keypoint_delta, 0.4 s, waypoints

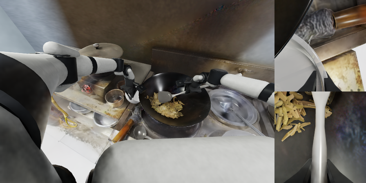R 317 517 473, -12 97 21, -2 -22 98, 16. L -55 505 419, 0 94 -35, -65 -26 -71, 7. Base. Camera 678, -2 73 68, 100 3 0

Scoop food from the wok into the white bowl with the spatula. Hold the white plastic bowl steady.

R497484501508500496507509466 L501500500504502505495498495 B500500501
